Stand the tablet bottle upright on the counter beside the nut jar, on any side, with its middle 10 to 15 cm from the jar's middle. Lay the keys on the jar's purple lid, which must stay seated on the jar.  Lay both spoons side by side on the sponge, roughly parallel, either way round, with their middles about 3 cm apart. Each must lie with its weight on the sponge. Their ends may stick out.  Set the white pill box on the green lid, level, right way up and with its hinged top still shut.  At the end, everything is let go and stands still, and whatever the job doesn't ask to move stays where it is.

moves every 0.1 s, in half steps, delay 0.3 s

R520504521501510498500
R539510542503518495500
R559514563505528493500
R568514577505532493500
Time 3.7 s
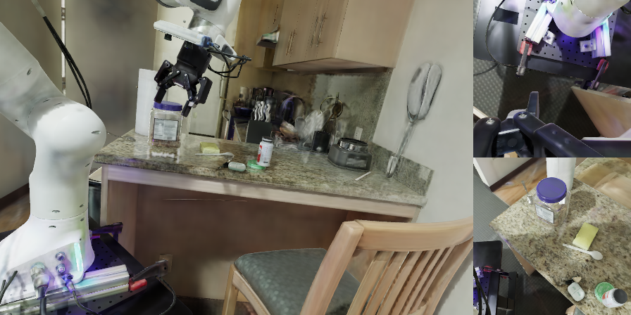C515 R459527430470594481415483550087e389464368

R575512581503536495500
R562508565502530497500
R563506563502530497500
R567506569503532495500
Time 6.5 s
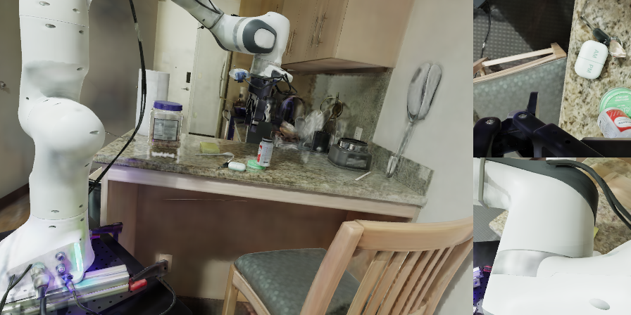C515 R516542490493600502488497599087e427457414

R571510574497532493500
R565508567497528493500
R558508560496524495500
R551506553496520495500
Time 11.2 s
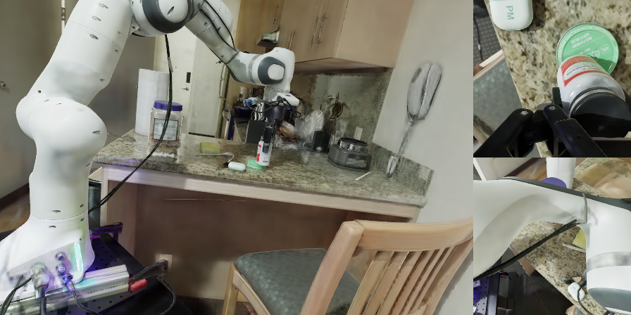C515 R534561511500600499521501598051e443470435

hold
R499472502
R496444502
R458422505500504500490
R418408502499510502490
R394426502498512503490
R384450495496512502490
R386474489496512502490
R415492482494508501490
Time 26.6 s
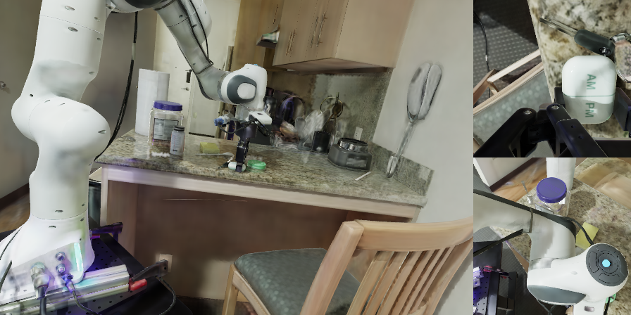C515 R512578497500600499516501599046e432461424

R501502498500498500460
hold
hold
hold
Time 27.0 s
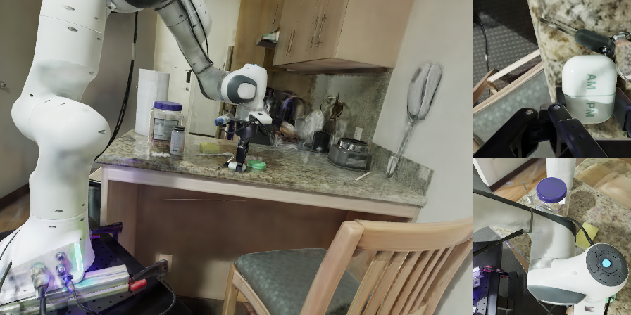C515 R512578497500600499516501599045e432461424

hold
R510476492
R519448487
R536436508
R545428526
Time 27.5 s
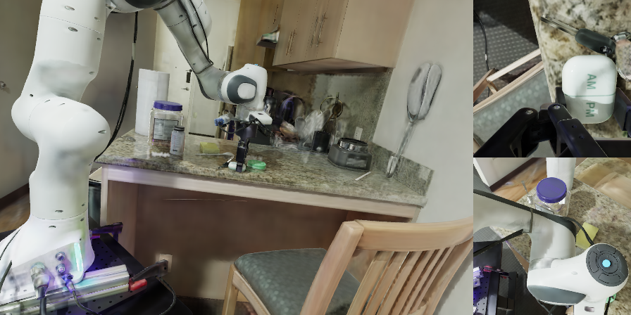C515 R512578497500600499515501599045e432461424

R550430544
R537454541
R541478553
R543494561498502506490
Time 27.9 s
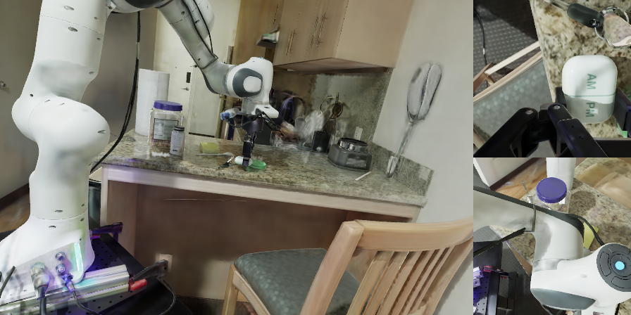C515 R518571498502600500515499599045e432461424

R545500568498502506490
R541500567500502507490
R529510557500502507490
R518518544500502507490
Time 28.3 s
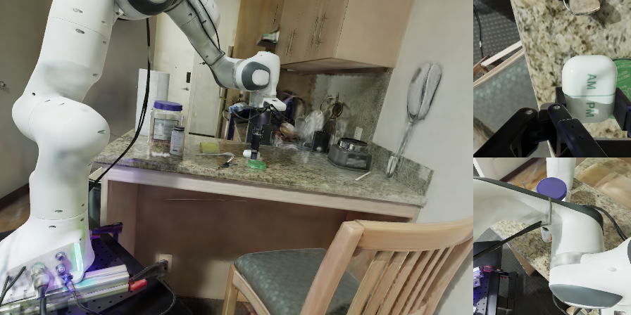C515 R525567504503600500515500599045e436464429

R509522533501502508490
R502518526501502508490
R498514520503502507490
R498508520503502507490
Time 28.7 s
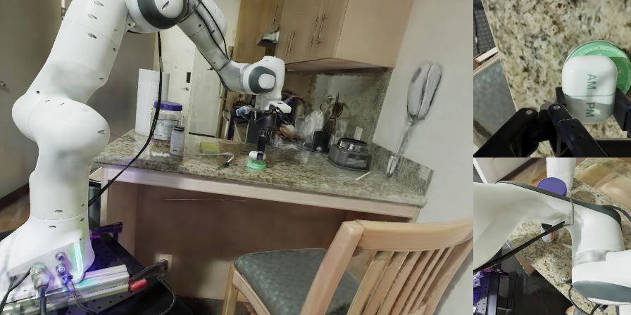C515 R530570511504600498515501599045e441469435

R496506519504502508490
R497506522505502506490
R496506519505502506490
R496502519505502506490
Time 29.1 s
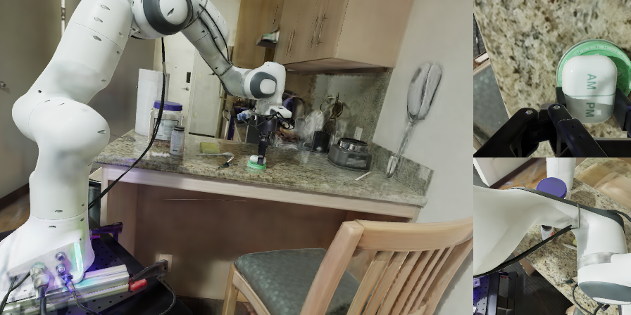C515 R531573512503600497515502599045e443471438

R496500517505500506490
R494500515504500505490
R492500514504502505490
R491500513504502505490
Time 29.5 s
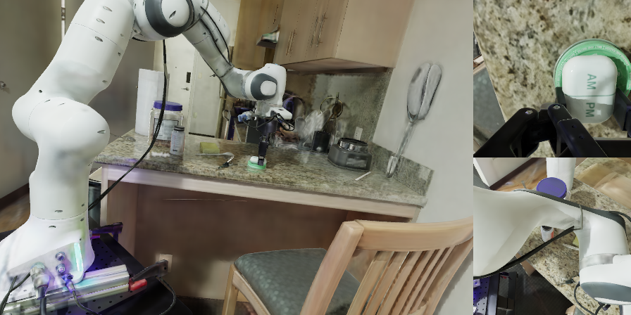C515 R532574513503600497515502599045e443472439

R491500513504502505490
R492500511504502505490
R494500508
R495500504
R496500499
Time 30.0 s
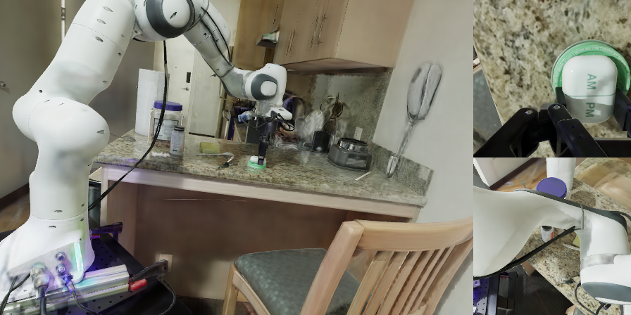C515 R532574514502600499515501599045e444472439

R497500498
hold
hold
hold
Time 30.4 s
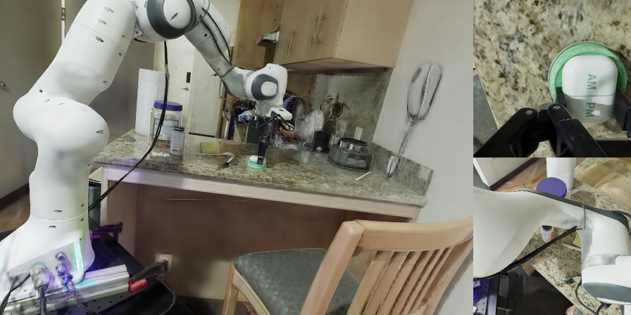C515 R531574515501600500516500599045e444473439

R500500497500500500517
R500500497500500500517
R500500497500500500517
R501500498500500500511
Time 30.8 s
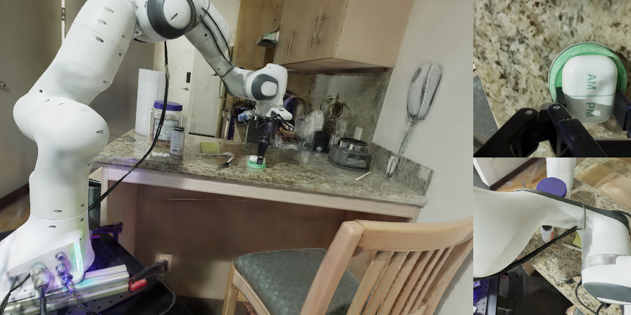C515 R531574515500600500516500599045e444473439

hold
R500496500
R500494500
R500494500
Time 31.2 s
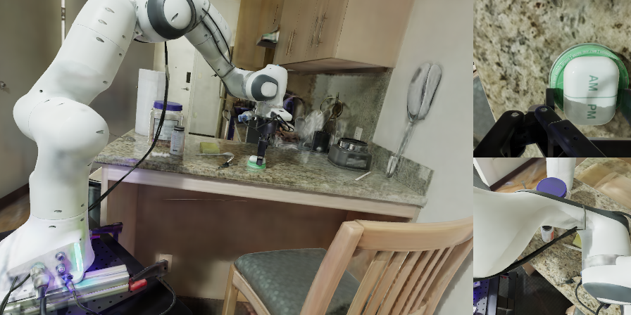C515 R531575515500600499516501599062e444473439

R500494500
R500496500
R500496500
hold
R498472499
R497448500
R478420514500488500500
R458402525500478500500
R438422540498468499500
R425452548497460498500
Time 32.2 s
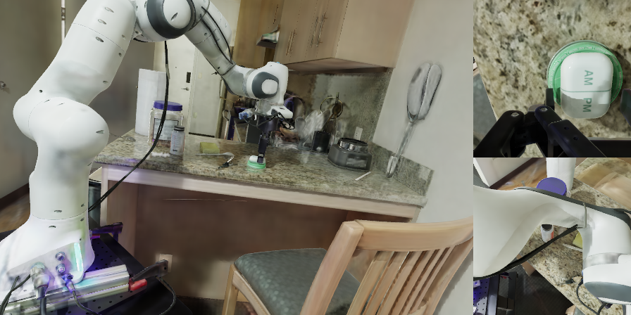C515 R531571516500600500515500599062e444472439

R438482537495468497500
R440506537493466495495
R440518534493462495495
R451520525493468495500
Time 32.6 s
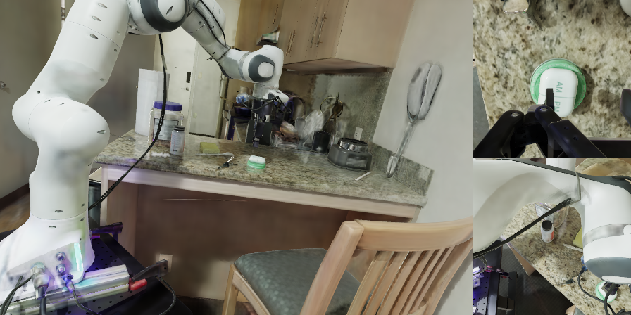C515 R523559523499600502500498600062e440469437

R450524526495468497500
R456524525496470495500
R460526523496472495500
R469524520497476493500
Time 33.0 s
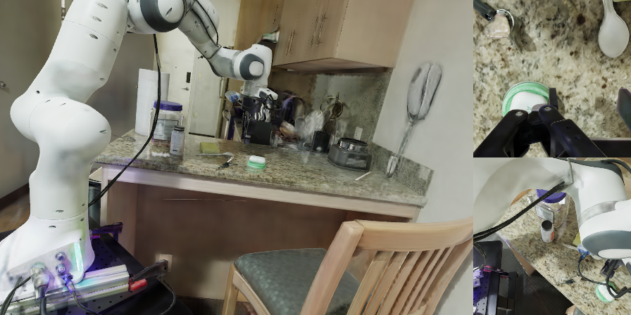C515 R512560530498600501482498598057e438469438

R477522518497480493500
R483522517499484492500
R490520515499486492500
R492520514499488492500
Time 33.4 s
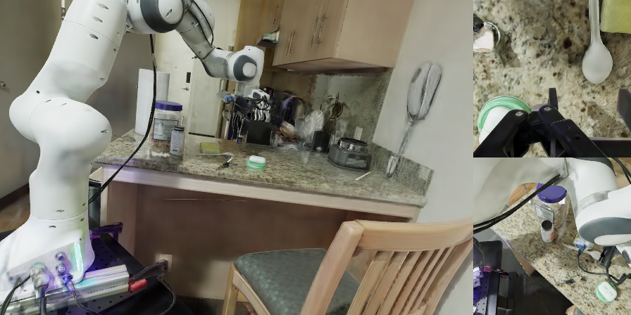C515 R505562534497600501469499595057e437469439

R494520513499488492500
R494522513499488492500
R494522513499490492500
R496522512499490492500
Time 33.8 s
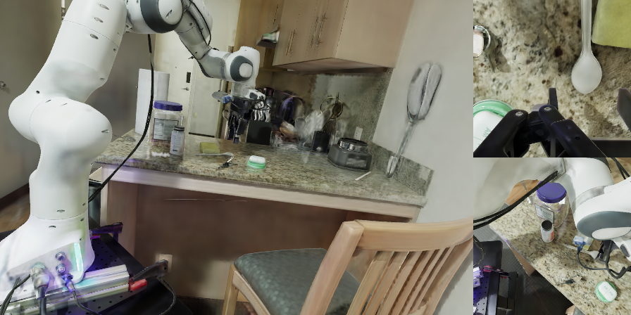C515 R502563536497600500464498593057e436469440

R501518508499494492500
R505516506499496492500
R509516504499498492500
R510516502499498492500
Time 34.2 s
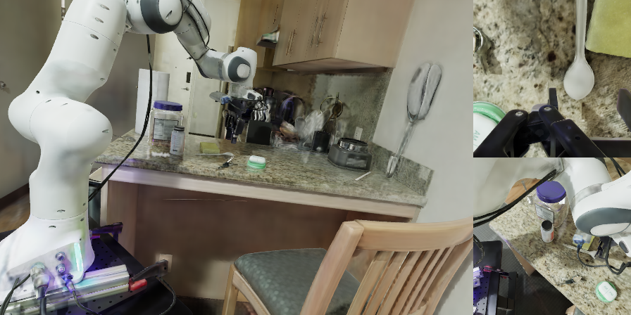C515 R500564537497600500460498592057e436469440

R510516502499498492500
R510516502499498492500
R508514503499498494500
R503510502
R502504501
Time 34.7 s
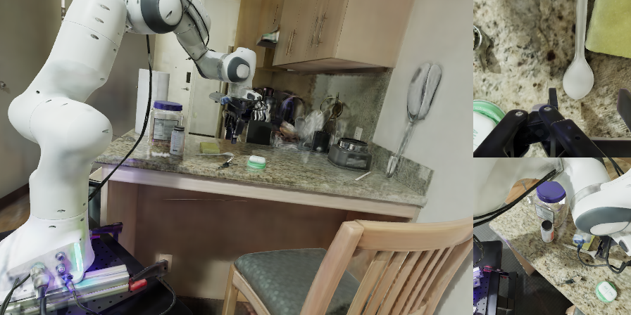C515 R501564538499600500459499591057e435469440

hold
hold
hold
hold
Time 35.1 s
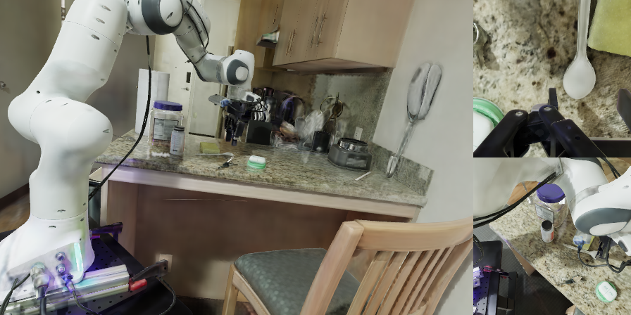C515 R501566538500600500458500591057e436470441

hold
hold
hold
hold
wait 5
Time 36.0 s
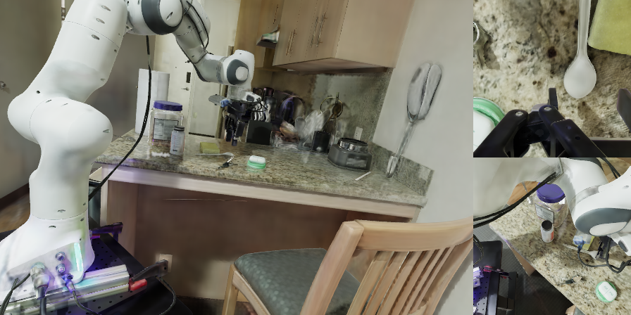C515 R501566538500600500459500591057e436470441

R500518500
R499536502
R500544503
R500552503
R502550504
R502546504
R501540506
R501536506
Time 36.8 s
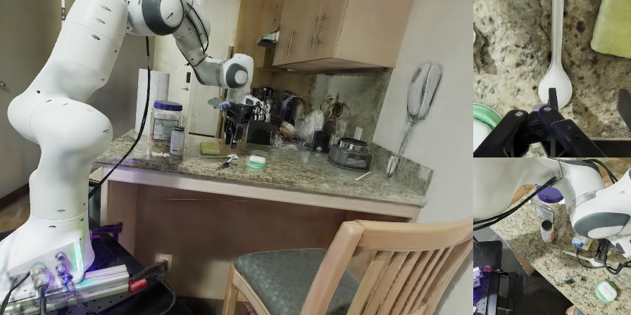C515 R501570538500600500459500591057e436470441

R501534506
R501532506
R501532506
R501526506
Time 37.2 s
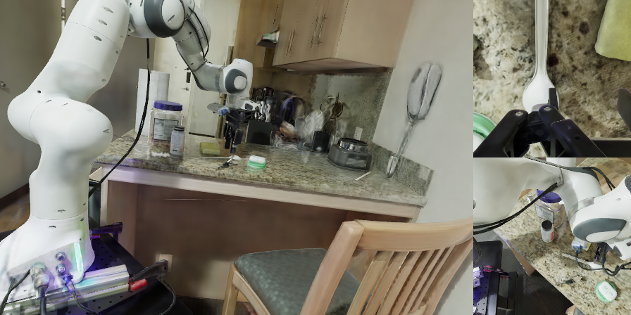C515 R501574538501600500459501591057e436471443

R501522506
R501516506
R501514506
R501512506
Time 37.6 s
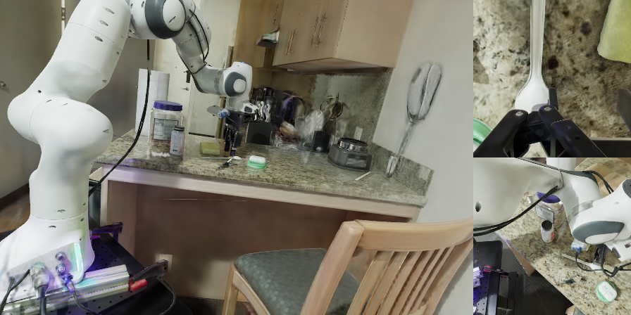C515 R501577538501600499459501591057e437472443

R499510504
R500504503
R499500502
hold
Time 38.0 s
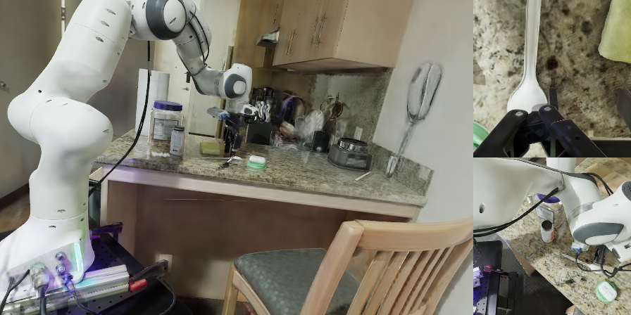C515 R502578538501600499459501591057e437472444

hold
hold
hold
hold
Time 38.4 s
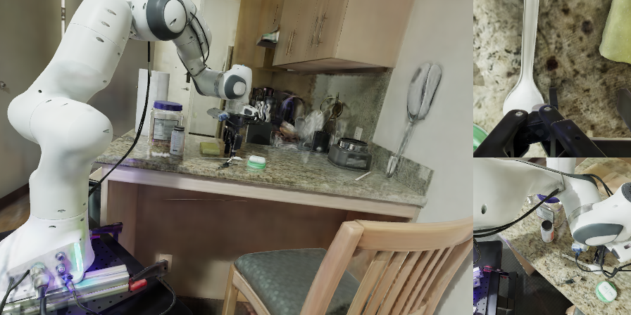C515 R502579538501600499459501591057e437473444

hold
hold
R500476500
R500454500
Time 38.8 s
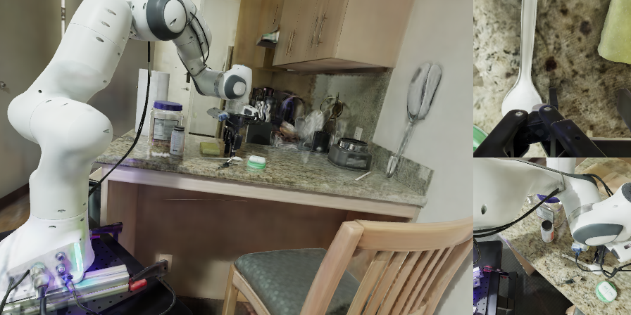C515 R502579539500600500459500591057e437472444

R496424485498502499492
R489398463497504500492
R479408432496510502483
R474426408496514502489
R471454402496516502492
R470504411494514501500
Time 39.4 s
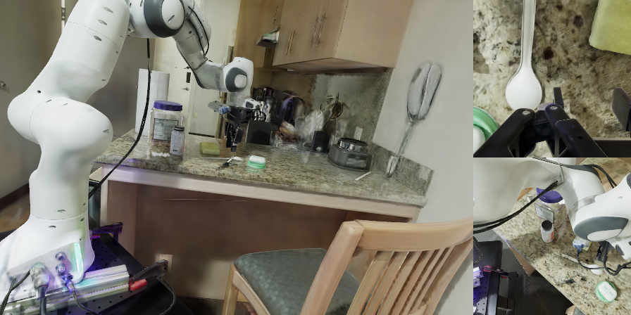C515 R502570539501600501459499591048e436470441

R472536425494510501500
R478556441497508500500
R485554455498506499500
R488546468
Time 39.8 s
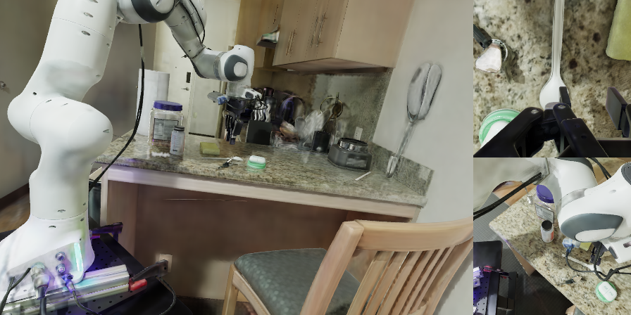C515 R500564528500600500466500594039e432465434

R492536477
R493528483
R496524485
R496522488
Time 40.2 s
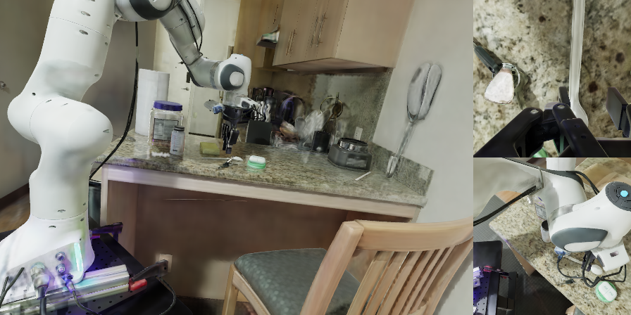C515 R498572524500600500467500594039e431464433

R498522489
R499524492
R500524493
R499520494
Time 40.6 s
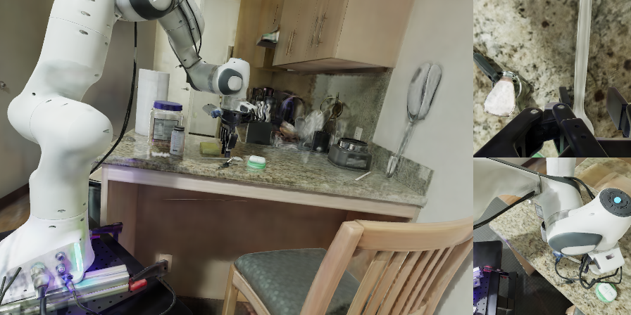C515 R498575523500600500467500594039e431464433

R501516496
R501510496
R501508496
R499508494
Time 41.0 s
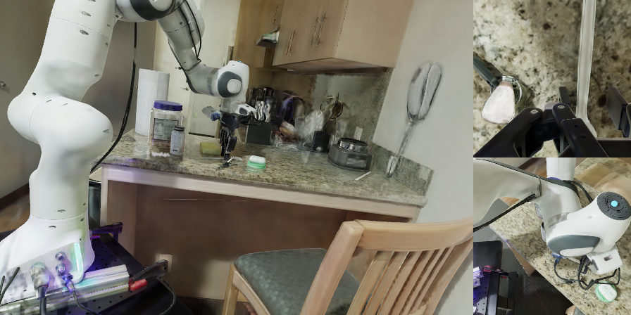C515 R497577523500600500467500594039e432464433

R499508494
R499506494
R501504496
hold
hold
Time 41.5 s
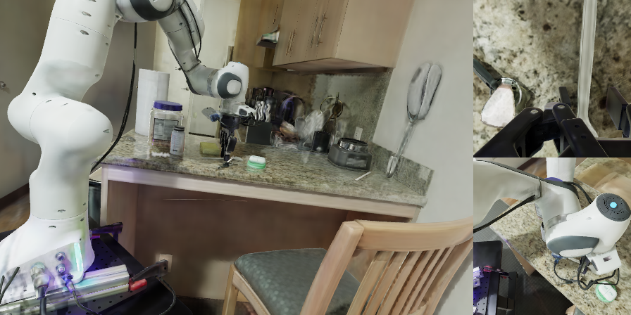C515 R497578522500600500468500595039e432464433

R501500498498500499462
R501500498498500499462
R501502498498500499464
R500502497498500499474
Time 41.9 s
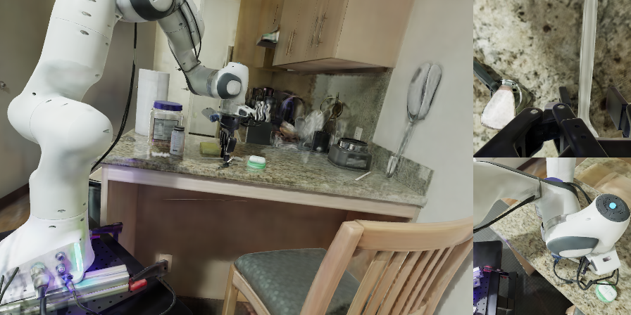C515 R497578522500600500468500595037e432464433

R500504497498500499483
R498504499498500499491
R498504499498498499491
R498504499500498500491
